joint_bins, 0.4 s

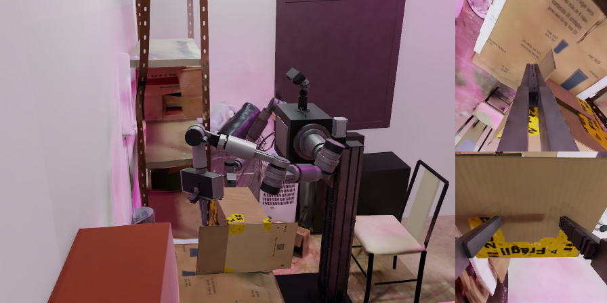R joints -62 81 28 -86 -65 -27 -1, 331 142 182, 7 100 1, -9 0 100, 70. L joints -22 49 6 -52 88 -111 131, 467 525 327, -5 12 -99, 63 -77 -12, 0. Camera 527 1773 1033, -10 -93 -34, -99 11 0

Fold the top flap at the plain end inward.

128 128 128 128 128 128 128 196 130 117 124 113 128 127 115 0
